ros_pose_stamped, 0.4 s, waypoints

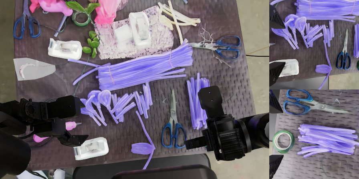R 172 -195 50, 0 -1 -100, 13 -99 1, 93. L 259 160 86, 1 -42 -91, -100 -2 0, 78. Camera 155 23 1055, 18 -2 -98, -10 -99 0
right_pose: {position: {x: 0.1725, y: -0.1945, z: 0.0495}, orientation: {x: 0.998, y: 0.065, z: -0.002, w: 0.003}}
right_gripper: {position: 0.0930}
left_pose: {position: {x: 0.2589, y: 0.1597, z: 0.0857}, orientation: {x: 0.699, y: -0.682, z: 0.153, w: 0.152}}
left_gripper: {position: 0.0778}

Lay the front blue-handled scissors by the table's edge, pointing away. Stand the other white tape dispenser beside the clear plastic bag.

right_pose: {position: {x: 0.1866, y: -0.1278, z: 0.0402}, orientation: {x: 1.000, y: -0.015, z: -0.001, w: 0.002}}
right_gripper: {position: 0.0936}
left_pose: {position: {x: 0.4228, y: 0.1918, z: 0.0815}, orientation: {x: 0.624, y: -0.752, z: 0.136, w: 0.165}}
left_gripper: {position: 0.0783}
